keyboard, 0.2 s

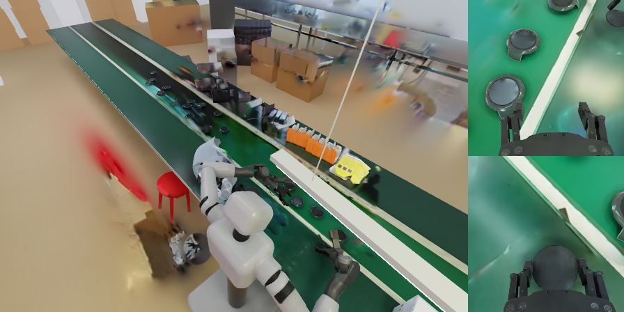R 514 1299 554, -2 76 65, 100 -1 3, 61. L 350 1218 830, 70 64 -30, -39 0 -92, 72. Camera 1348, 0 70 71, 100 0 0

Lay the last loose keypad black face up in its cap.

R> d13 r1 w6 i1 e2 x11
